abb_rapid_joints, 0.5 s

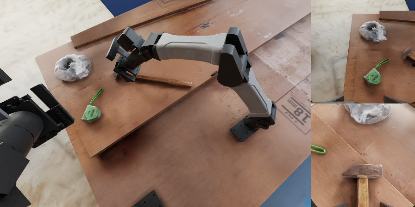R joints 32 141 123 -32 -8 -10, 500 28 33, 46 46 -76, 70 -71 0, 60. L joints 0 75 80 -48 -1 -1, 340 303 246, 74 2 -67, 2 -100 0, 74. Camera 120 132 584, 31 -21 -93, -56 -83 0
T_ROB_R: MoveAbsJ [31.7,141.4,122.6,-31.8,-8.5,-10.1], vmax, fine, tool0;
T_ROB_R: g_MoveTo 60.3;
T_ROB_L: MoveAbsJ [0.5,75.0,80.2,-47.6,-0.8,-0.7], vmax, fine, tool0;
T_ROB_L: g_MoveTo 73.7;

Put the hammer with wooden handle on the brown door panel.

T_ROB_R: MoveAbsJ [31.8,141.4,123.5,-33.0,-8.2,-10.3], vmax, fine, tool0;
T_ROB_R: g_MoveTo 0.0;
